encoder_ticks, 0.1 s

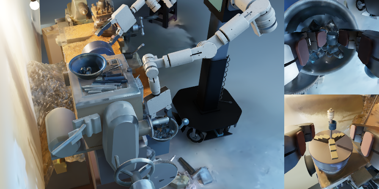R joints 139 -75 27 85 6 -44 -30, 816 -112 1002, 82 40 -41, -46 4 -89, 101. L joints -148 -85 123 -24 -35 88 69, 584 480 720, -18 -4 -98, -96 -20 18, 27. Torso joints 335. Base. Head 0 35. Camera 1121 1807 2258, -22 -71 -67, -96 29 0
3628,1194,2360,3015,2113,1544,1702,101,368,1083,3452,1771,1649,3053,2831,27,335,0,0,2048,2048,2446

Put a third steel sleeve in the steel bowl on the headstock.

3623,1194,2361,3011,2104,1553,1701,101,395,1102,3446,1711,1653,3080,2816,27,334,0,0,2048,2049,2447
